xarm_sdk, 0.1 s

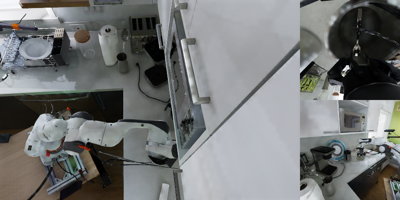R 557 -382 78, -9 39 -91, -95 -31 -4, 46. Camera 358 -620 1315, 25 39 -89, 85 -52 1
arm.set_servo_cartesian([556.6, -381.9, 78.2, -177.5, 23.7, -70.8])
arm.set_gripper_position(443)

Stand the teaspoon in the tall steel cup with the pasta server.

arm.set_servo_cartesian([556.6, -380.9, 65.6, -177.2, 24.1, -70.7])
